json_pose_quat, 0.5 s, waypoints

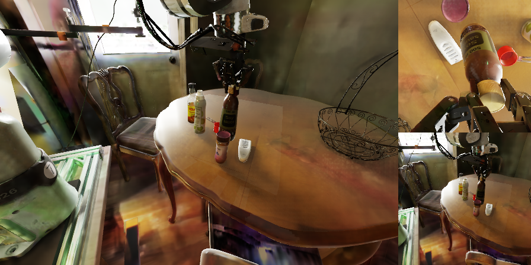R 551 125 246, 21 9 -97, -35 94 1, 34. Camera 257 -315 414, 31 78 -55, 93 -36 1
{"arm": {"position": [0.551, 0.125, 0.246], "rotation": [0.110, -0.174, 0.978, 0.024], "gripper": 0.034}}

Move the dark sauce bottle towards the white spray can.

{"arm": {"position": [0.498, 0.167, 0.230], "rotation": [0.118, -0.161, 0.980, 0.018], "gripper": 0.000}}
